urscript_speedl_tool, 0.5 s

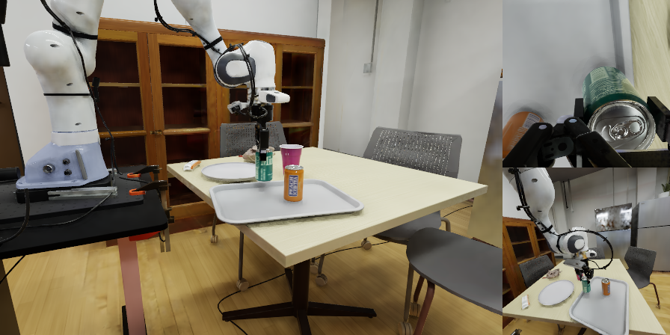R 35 196 923, 2 100 2, -10 -2 99, 58. Camera 317, 0 25 97, 100 0 0

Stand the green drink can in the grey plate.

speedl(in_tool([0.121, 0.241, 0.005, 0.01, 0.01, 0.01]), a=5)
rq_move(203)
